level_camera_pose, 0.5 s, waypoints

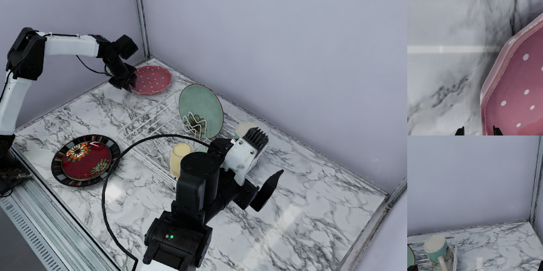R 103 483 388, 67 14 73, 71 16 -69, 93. L -293 820 1024, 19 94 27, 56 -33 76, 24. Camera 865, 0 73 68, 100 0 0
R526621347567514573571516431093 L427705506519594527556467576024

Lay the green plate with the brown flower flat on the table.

L436690500535584541578450537024
